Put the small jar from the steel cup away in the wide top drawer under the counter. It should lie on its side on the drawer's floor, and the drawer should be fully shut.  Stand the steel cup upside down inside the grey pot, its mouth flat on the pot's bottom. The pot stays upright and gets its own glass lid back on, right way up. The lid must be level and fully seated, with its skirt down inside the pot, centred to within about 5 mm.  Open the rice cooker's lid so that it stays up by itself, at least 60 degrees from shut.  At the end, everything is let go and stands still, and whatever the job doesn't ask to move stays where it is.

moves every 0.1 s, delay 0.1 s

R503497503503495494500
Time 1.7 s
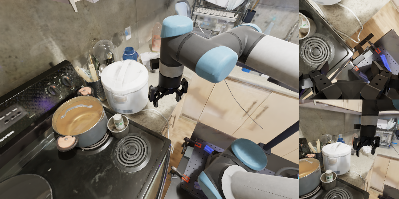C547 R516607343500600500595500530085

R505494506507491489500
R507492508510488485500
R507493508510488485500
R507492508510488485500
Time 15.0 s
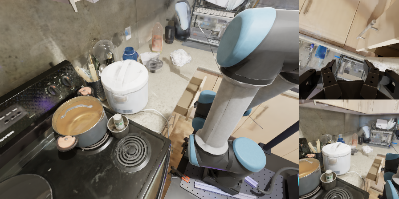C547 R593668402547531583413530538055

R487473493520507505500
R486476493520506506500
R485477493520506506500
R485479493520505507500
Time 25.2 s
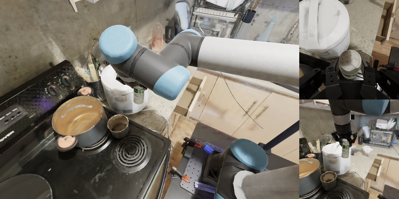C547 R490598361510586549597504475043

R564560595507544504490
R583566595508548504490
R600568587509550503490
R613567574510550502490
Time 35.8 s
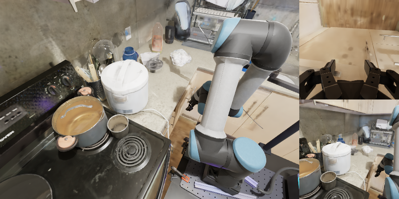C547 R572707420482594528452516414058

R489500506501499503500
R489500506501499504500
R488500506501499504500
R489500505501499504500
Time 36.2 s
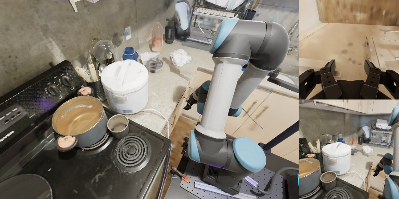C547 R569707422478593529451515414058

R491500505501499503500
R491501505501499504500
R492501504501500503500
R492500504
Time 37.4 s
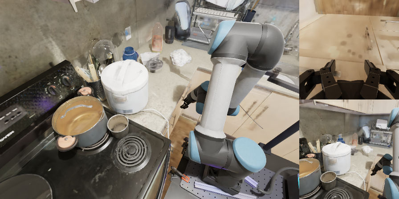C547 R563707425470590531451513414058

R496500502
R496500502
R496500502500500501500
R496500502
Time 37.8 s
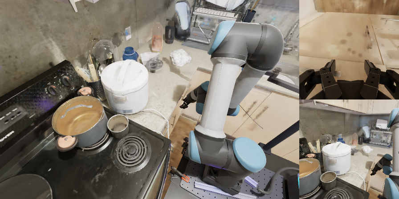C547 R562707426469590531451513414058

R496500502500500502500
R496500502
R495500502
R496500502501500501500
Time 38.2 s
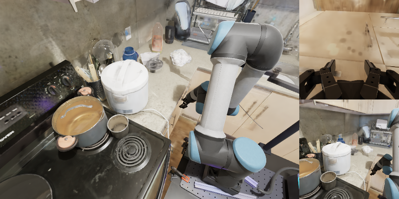C547 R561707426467589531451512414058

R497500501
hold
hold
hold
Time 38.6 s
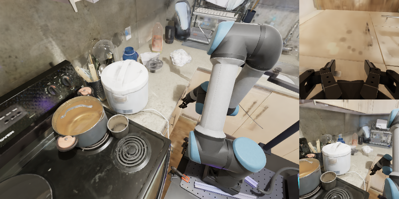C547 R561707427467589532451512414058

hold
R498500501
R498500501
R498500501
R498500501
R498500501
R498500501
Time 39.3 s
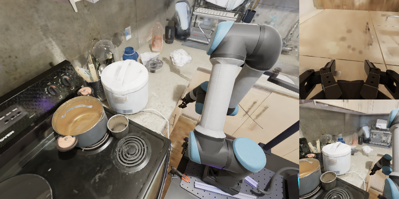C547 R560707427466589532451512414058

hold
R498500501
R500500500
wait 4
R505484491497501494500
R510468481494501489500
R509456472493501487500
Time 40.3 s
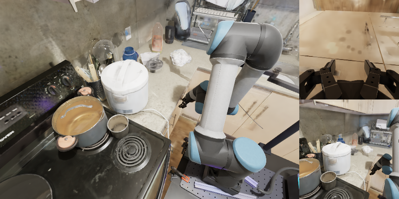C547 R560704425470591530451512414058

R503456470494501490500
R493452468494502491500
R487449467494502491500
R480448468493500490500
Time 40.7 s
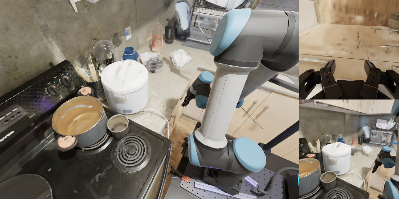C547 R560687414483596522451512413058

R478449471493498491500
R473448476495492491500
R472446479497487492500
R469445482498482492500
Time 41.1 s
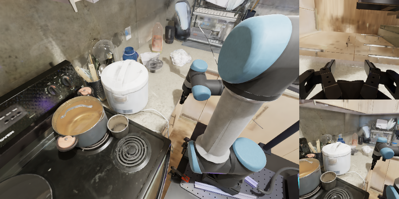C547 R552668404493599514458510410058

R469445483497480492500
R469447485498479492500
R471448486498479493500
R472450487499479493500
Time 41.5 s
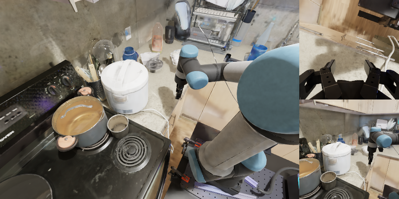C547 R540649398500599510483510402058

R472451487498478493500
R472452487499478493500
R472452488498478494500
R472452488499479494500
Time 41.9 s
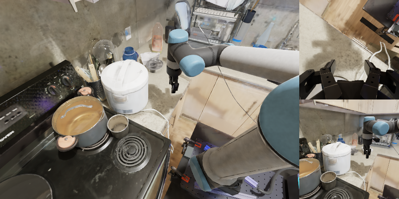C547 R529631393505599508512508401058

R472452488499479494500
R472452488499479494500
R473452488498478494500
R472452489498478494500
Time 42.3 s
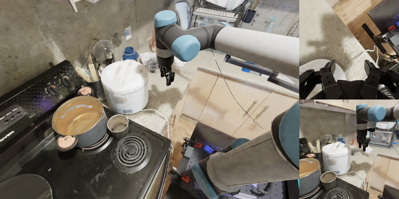C547 R518613389510599509538504408058

R472452488499478494500
R482470493500486496500
R494488497500494498500
hold
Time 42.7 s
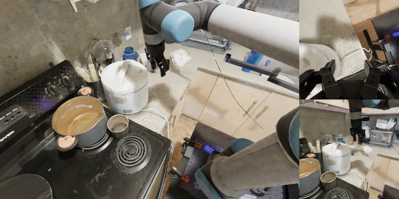C547 R510599385514598511558501419058

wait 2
R499501503501499499500
R493503509504494498500
R484505517509488495500
R474507524514482492500
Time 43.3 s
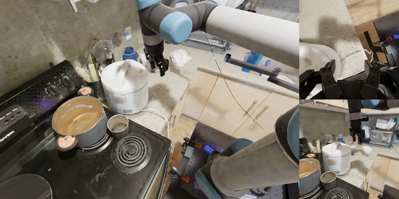C547 R508600387515598514562502422058

R465507528518478490500
R457506527520475489500
R450504523522474487500
R446501516523475486500
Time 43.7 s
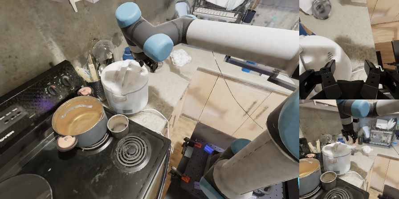C547 R495601397519589541582509444058

R445498507524477486500
R447495498524479487500
R452494490522482488500
R459494484519486490500
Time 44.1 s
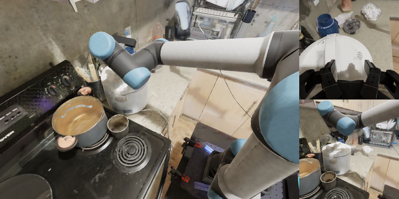C547 R475600400516568571596506473058

R468495482516489492500
R477496483512493494500
R487498488508496496500
R495500494503498498500
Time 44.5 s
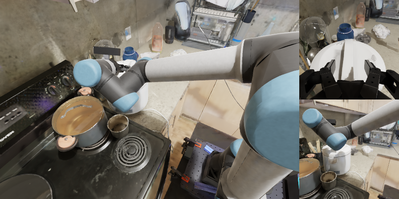C547 R463598394511552585599501486058

R499501499
hold
hold
hold
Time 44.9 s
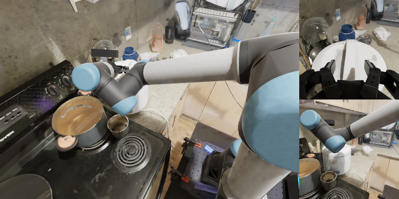C547 R462598393511550586599500487058

R500510504
R501531511500499500500
R503549518500497500500
R504545516500497499500
R503524509
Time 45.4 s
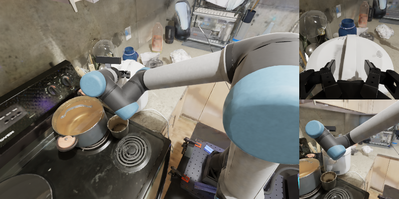C547 R463609397509550586599500490058

R502507503
hold
hold
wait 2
R500500500500500500460
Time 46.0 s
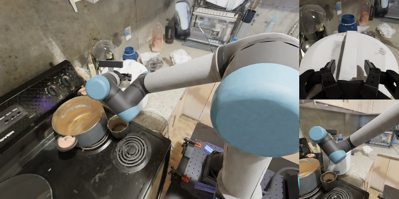C547 R463613398508550586600500490058

R500500500500500500460
R500500500500500500460
R500500500500500500460
R498499499500500500469
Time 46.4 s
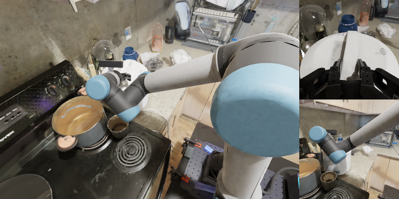C547 R463612398508550586600500490031

R499499499500500500469
R499499500500500500469
hold
hold
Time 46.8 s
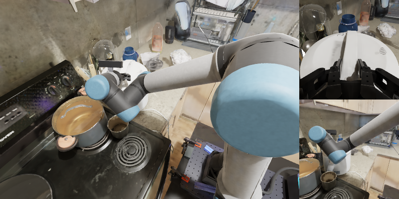C547 R463613398508550586600500491031

hold
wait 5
R500490503495500501490
R501481506489500502490
R501474509485500503490
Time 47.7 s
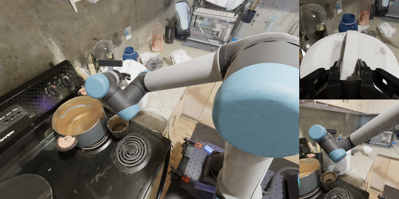C547 R463611399508554584600499491031

R501474510485500503490
R501474512485500503490
R502474513485500503490
R502475514485501503490
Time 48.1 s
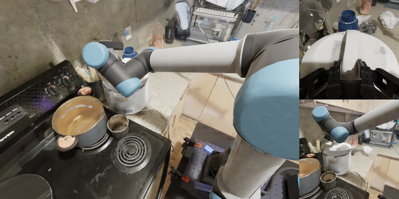C547 R464603402506570571600500491031

R502475515485501503490
R502476516485501503490
R502476517485500503490
R502478519486500503490
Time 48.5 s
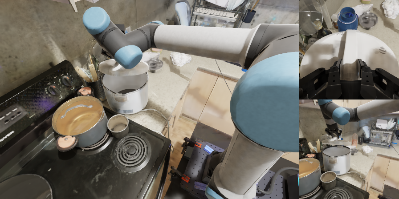C547 R464595408505583556599501490031

R502479520486500503490
R503481520485500503490
R503482521485500503490
R503484522485500503490
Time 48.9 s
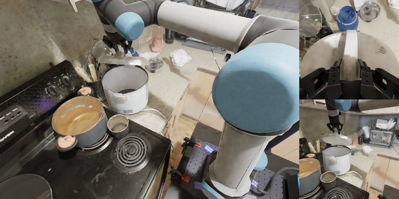C547 R465589414502591541599502490031

R502485523485500503490
R502490515491500501490
R501495507496500500490
hold
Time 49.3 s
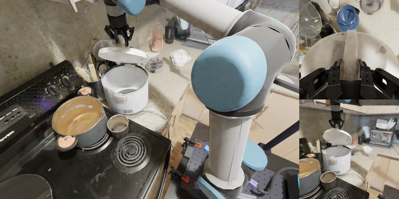C547 R466584421500597524599503489031

hold
hold
hold
R500499500501500501524
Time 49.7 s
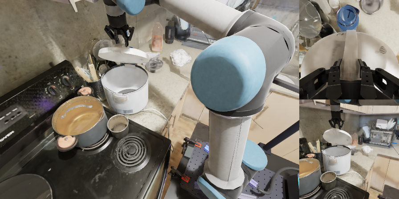C547 R466584421500597524599503489031

R500499500501500501524
R500499500500500500524
R500500500500500500519
R500498498507499499507
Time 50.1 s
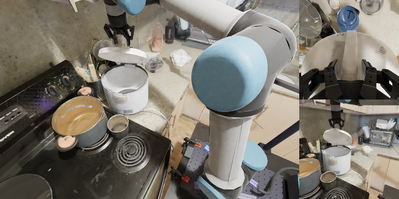C547 R466584421500597524599503489051

R500497496514498499500
R499492493519498499500
R499491490519497499500
R498488486519497499500
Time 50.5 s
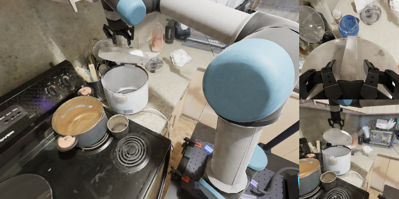C547 R466582420500591541600504492055

R498487483519497498500
R498484479519497498500
R498482476519497498500
R498479472519497499500
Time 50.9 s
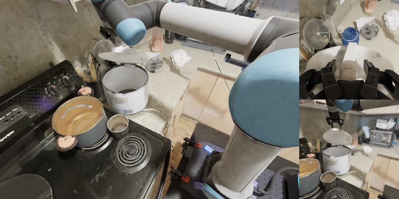C547 R466577415500580560600503496055

R498478469519497499500
R498475465520497498500
R498473462519497498500
R497470457519497498500
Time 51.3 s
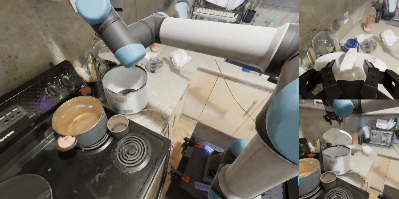C547 R465567403498560580600502501055

R497468454518497499500
R498480469512498499500
R499492487505499500500
hold
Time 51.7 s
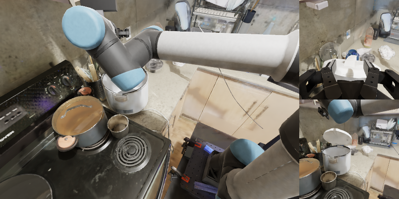C547 R465558390497544590600500504055

R499502499
R499502499
R499502499
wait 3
R498511500
R493538500
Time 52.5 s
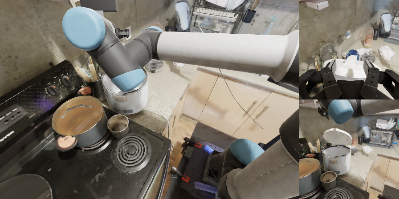C547 R464558390496544590600500504055

R489570499
R490593496
R496597492
R502585490
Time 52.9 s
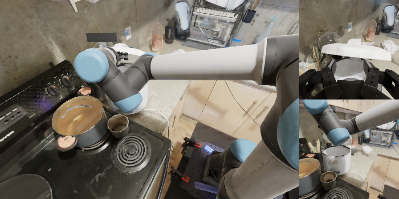C547 R461584389496544590600500504055

R504557491
R503526495
R501506499
hold
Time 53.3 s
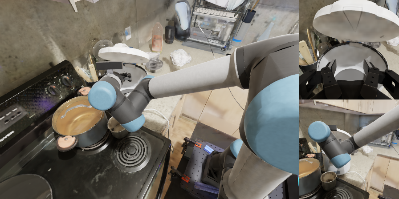C547 R462603387496544590600500504055

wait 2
R500493506
R501487513
R502482517
R503481518
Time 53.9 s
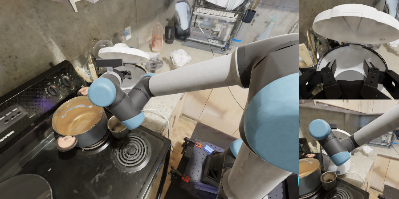C547 R463600389496544590600500504055

R503479517
R503479518
R503479518
R503479518
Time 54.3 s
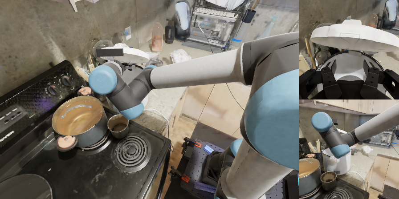C547 R463595395496544590600500504055

R503479518
R503479517
R504479518
R504478518
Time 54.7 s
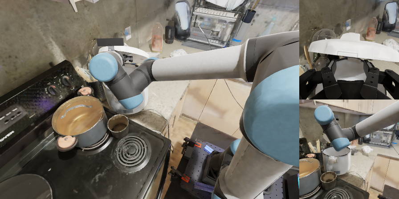C547 R464588402496544590600500504055

R504477518
R503477518
R504477518
R504477518
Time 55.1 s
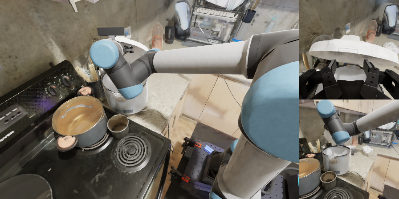C547 R465581408496544590600500504055

R504477517
R504476517
R504476518
R504476518
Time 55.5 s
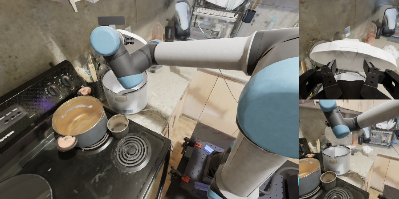C547 R466575414496544590600500504055

R503484512
R502491505
R501496501
R501497501
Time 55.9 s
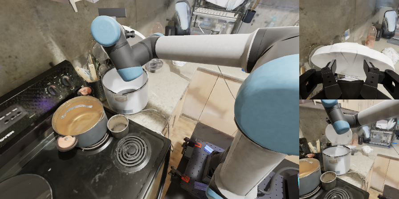C547 R466570418496544590600500504055

R501497501
R501497501
R501497501
R501498500
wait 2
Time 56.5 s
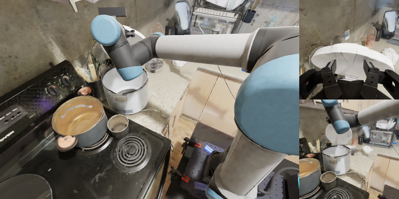C547 R467570418496544590600500504055

R498501500499499498500
R492504498497496495500
R482510495495492490500
R472517491492487485500
